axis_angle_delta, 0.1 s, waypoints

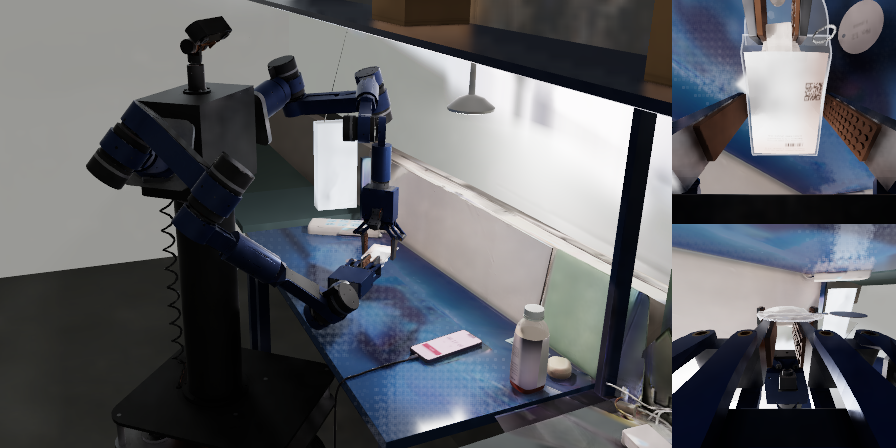R 429 -29 118, 6 100 -1, -100 6 1, 16. L 428 32 109, 0 0 -100, -100 6 0, 68. Camera 935 -1677 843, -32 88 -34, 94 34 0

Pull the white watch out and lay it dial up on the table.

right position: -0.3 -3.4 0.1; rotation: 0.69 -0.02 0.72 0.9; gripper: 0.0
left position: 0.0 0.0 0.0; rotation: -0.43 -0.04 0.90 0.7; gripper: 2.8
